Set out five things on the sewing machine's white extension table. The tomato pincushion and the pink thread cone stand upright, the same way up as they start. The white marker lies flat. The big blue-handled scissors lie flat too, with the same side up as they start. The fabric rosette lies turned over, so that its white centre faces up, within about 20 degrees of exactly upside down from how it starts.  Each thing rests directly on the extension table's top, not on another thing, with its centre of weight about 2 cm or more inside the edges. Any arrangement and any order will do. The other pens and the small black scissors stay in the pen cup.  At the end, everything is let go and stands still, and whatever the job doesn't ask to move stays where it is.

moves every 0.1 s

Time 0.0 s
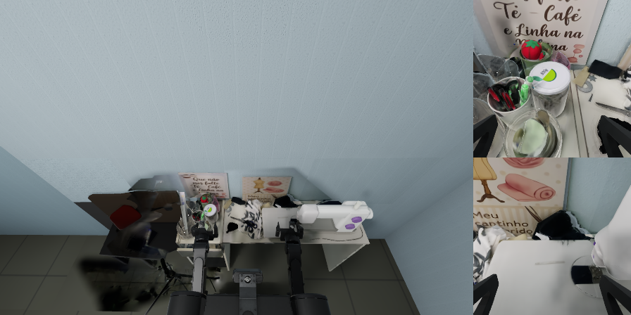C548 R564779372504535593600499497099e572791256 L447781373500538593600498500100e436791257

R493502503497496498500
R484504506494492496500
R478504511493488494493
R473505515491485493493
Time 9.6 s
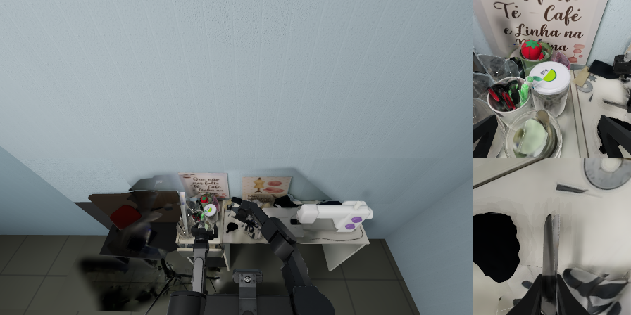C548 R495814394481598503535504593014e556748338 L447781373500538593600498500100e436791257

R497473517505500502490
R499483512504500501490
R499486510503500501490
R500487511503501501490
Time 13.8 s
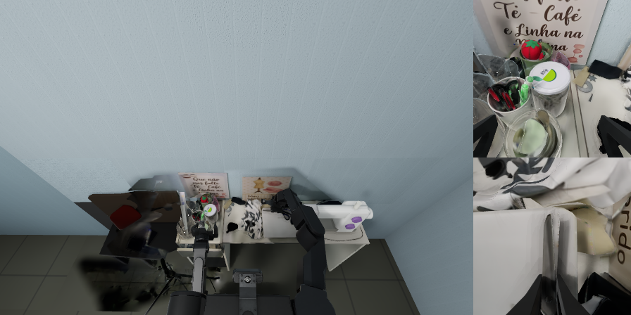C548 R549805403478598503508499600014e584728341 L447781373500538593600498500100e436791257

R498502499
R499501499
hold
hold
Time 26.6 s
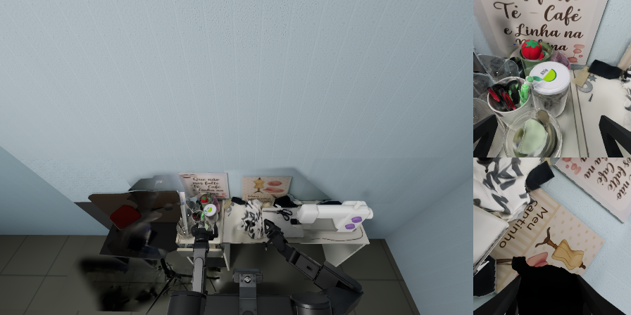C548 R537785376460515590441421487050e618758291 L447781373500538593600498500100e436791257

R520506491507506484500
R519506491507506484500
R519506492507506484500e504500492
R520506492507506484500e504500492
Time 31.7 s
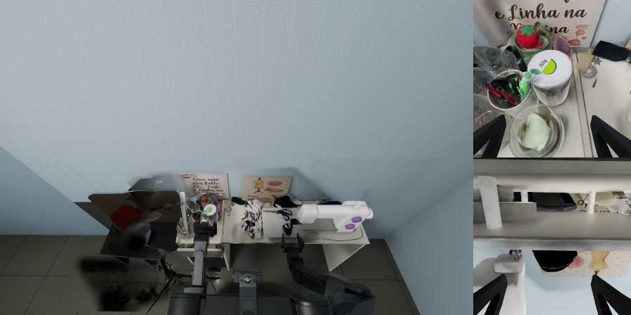C548 R570799364501511599400500501082e624754286 L448781375499556583600505498083e435791267

R518487472501496500500 L493495508490501508490
R526489471500496499500 L492494510490501508495
R517490483 L493495508495501506500
R516490484500498500500 L492497507494501506490
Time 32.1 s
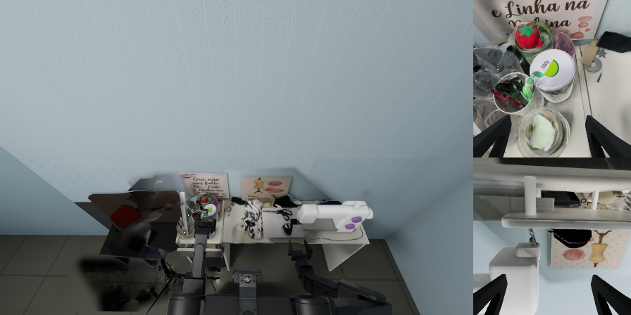C548 R578797353496511599400500496082e632745278 L447780378496567574599512495070e432789277

R518488480501497502500 L492500506490501507490
R529489473500496499500 L492496510490502508494
R522491484 L491493509495501507500
R508493495 L491496509491501508490
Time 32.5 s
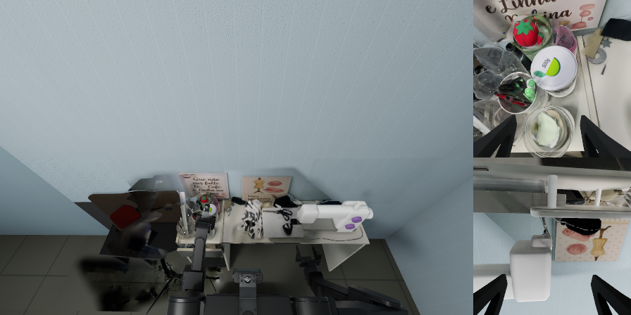C548 R587795346493511599400502493082e637737273 L447779379493576565598518491060e428784287

R497493500 L490499509484501510490
R496494500 L489496516485502511487
R497495500 L485496515483502513493e366350590
R497495500 L469508509477501522491e400347584
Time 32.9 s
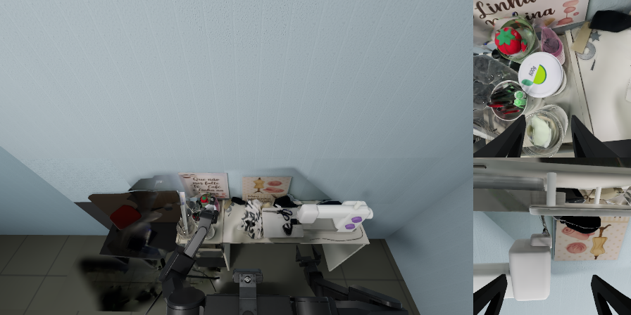C548 R586795346493511599400501492082e637736273 L453775385495584554596519480043e407763307

R497495500 L461520505472498523495e445364570
R498496500 L455523507472496524493e476387557
R499498500 L453516514476496522500e498411545
L463507519484497517493
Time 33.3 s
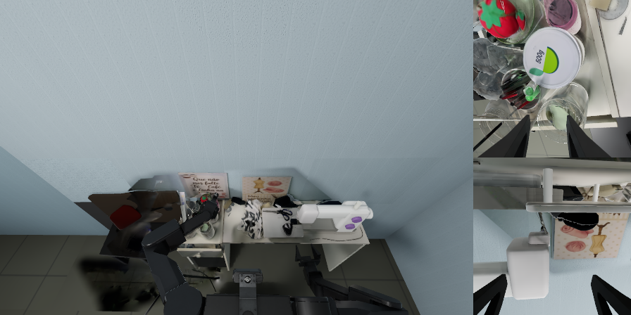C548 R586794346492510599400500492082e637736273 L446780389475594524590532470034e399725329

L478506514488497511495
L491512507489499508500e518476519
L503504508495502505500
L509497511497502503495
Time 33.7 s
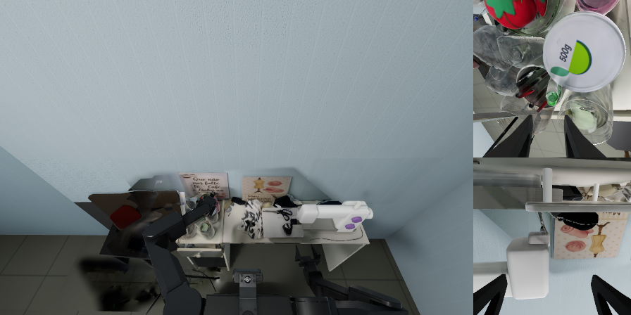C548 R585794346492510599400500492082e637736273 L439783390465593511587536467029e403716334

L507502508494502503495
L506504508492502504500e524483518
L505501510493502505500e526480519
L504497512496502505500
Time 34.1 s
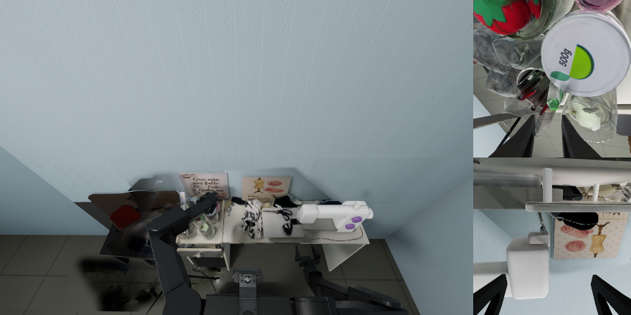C548 R585794346492510599400500492082e637736273 L439784392461592502585536462026e408711338

L506500507
L507501502
L509502500
L509502500
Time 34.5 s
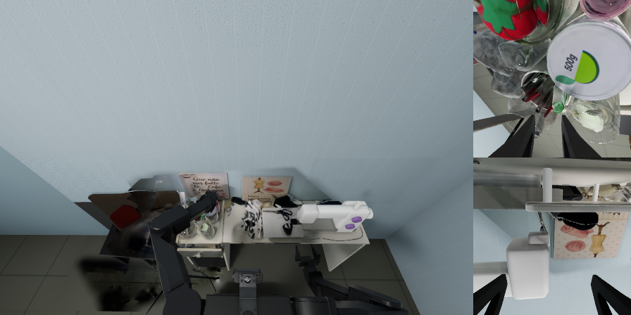C548 R585794346492510599400500492082e637736273 L438784394460592501585537462026e409710339

L509502500
L507500501
L504500501
hold
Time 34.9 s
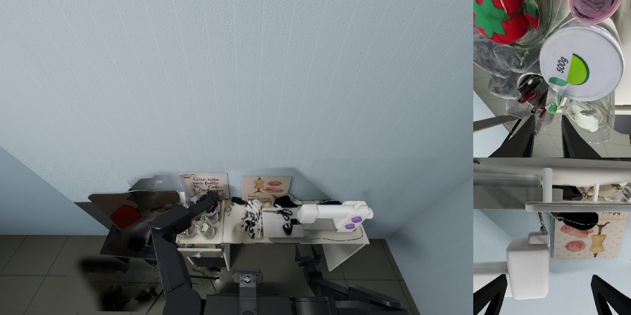C548 R585794346492510599400500492082e637736273 L440785394460592501584537461026e411710340

hold
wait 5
L500503500501500498500
L499506499501501495500
L497509499501501493500
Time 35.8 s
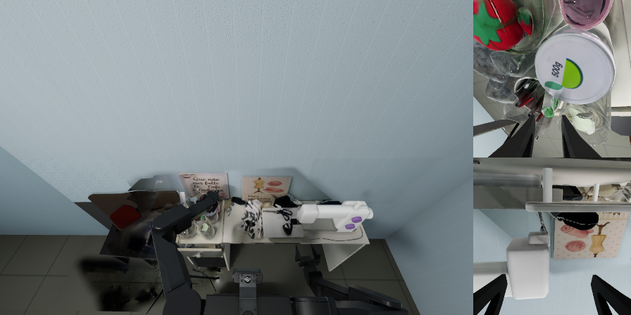C548 R586794346492510599400500492082e637736273 L442785395464593503585534459026e411711340

L491513498501500492500e490494495
L486514496500498495500e493491497
L474508498500498503500
L479500503502497501500
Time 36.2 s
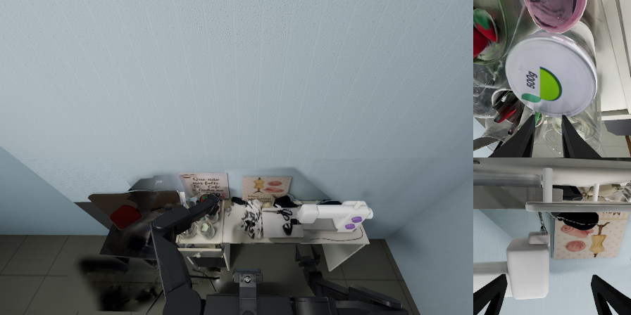C548 R586794346492510599400500492082e637736273 L444792393471596502586528456026e412710340

L480500502501496501500
L481500500501497501500e496489499
L482501500501497501500e497487499
L482498501501498503494
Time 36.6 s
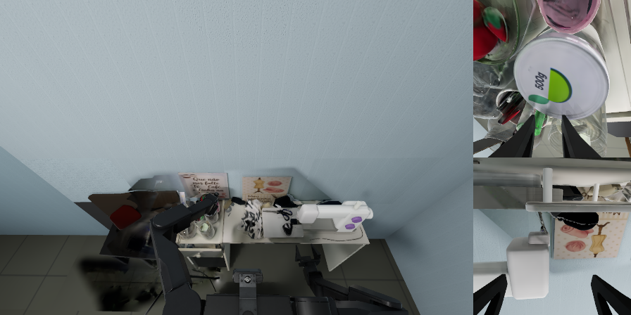C548 R586794346492510599400500492082e637736273 L442792394471596503586528457025e412708341

L487499500500498501494
L487499500501498500488
L487500500501498500489
L489500499500498500491
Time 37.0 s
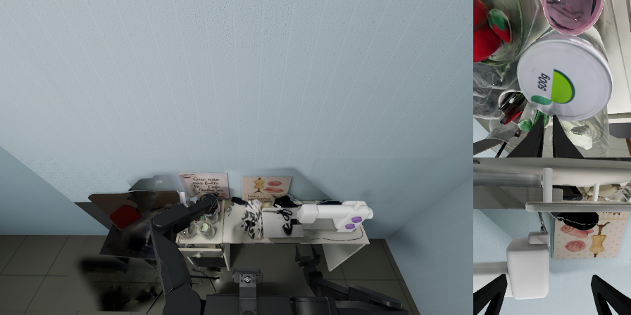C548 R586794346492510599400500492082e637736273 L442792394470595503586528458006e412707341

L489499499500498500495
L489499499500498500495
L490499499
L494500499
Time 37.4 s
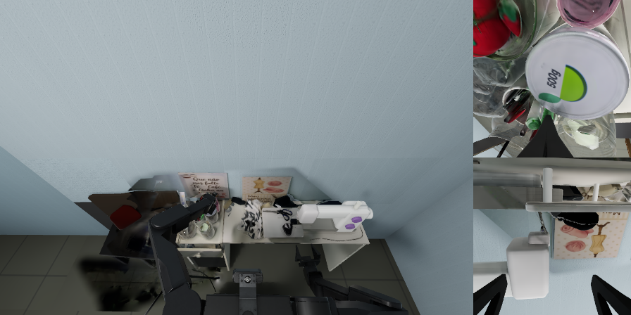C548 R586794346492510599400500492082e637736273 L440792394470595503587529459000e411707340

hold
L502494500500500500504
L503488500
L506481500
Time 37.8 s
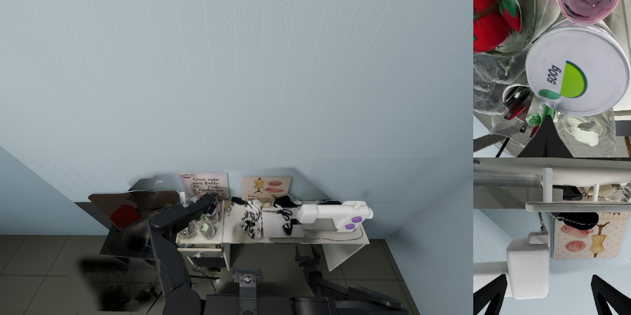C548 R586794346492510599400500492082e637736273 L440790393469595502587529459000e411705340

L509472502e504475503
L512464503e506468503
L512458504502502502500
L520457501
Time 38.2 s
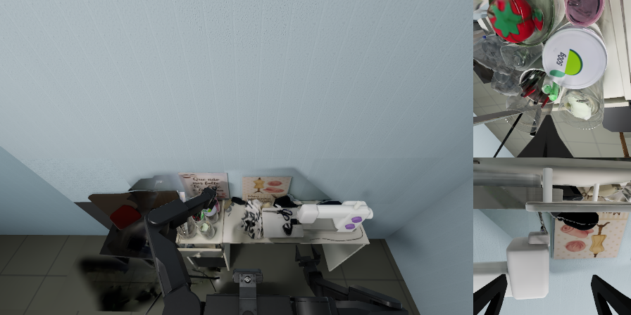C548 R586794346492510599400500492082e637736273 L442776394470595501588528461000e411695340

L523457499
L525453501501503500500e514462501
L527450503502503499500e518458501
L520467506503505503500
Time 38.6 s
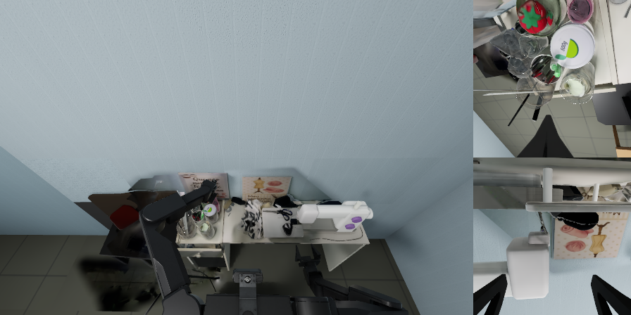C548 R586794346492510599400500492082e637736273 L444760394471596501589527464000e411683339

L523491501501506501500
L520507497498505502500
L517507497498504502500
L517504499499504501500
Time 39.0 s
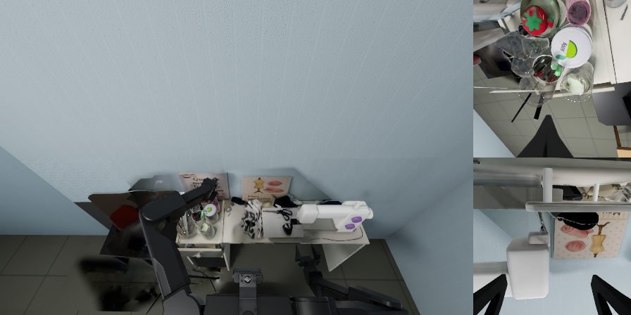C548 R586794346492510599400500492082e637736273 L445756394471596502589528463000e412680338

L518503500500505501500
L513503500500503501500
L506502499
L503501499
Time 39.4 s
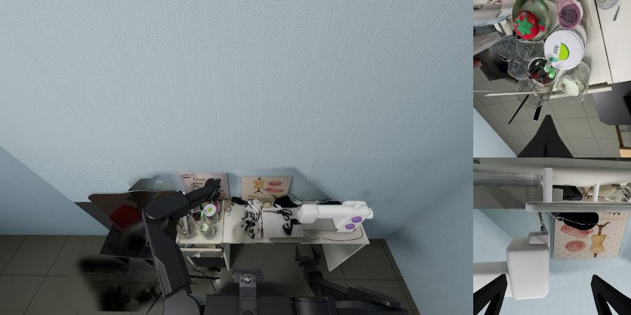C548 R586794346492510599400500492082e637736273 L449757394470595503587528460000e415681340

hold
hold
hold
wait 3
L496508502499501500514
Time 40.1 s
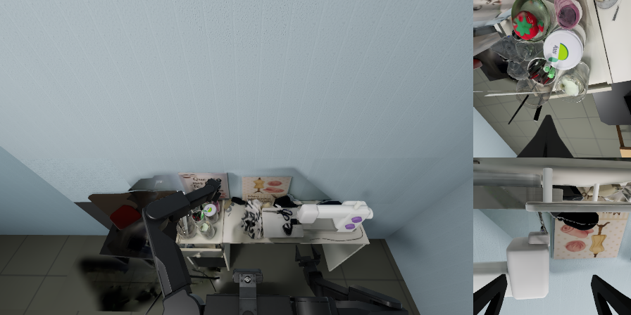C548 R586793346492510599400500492082e637736273 L450757394470595503587529460000e415681340

L493516503497502499508
L487528504495501499512
L482532507495500499507e504513505
L483526507497499499505e505509504
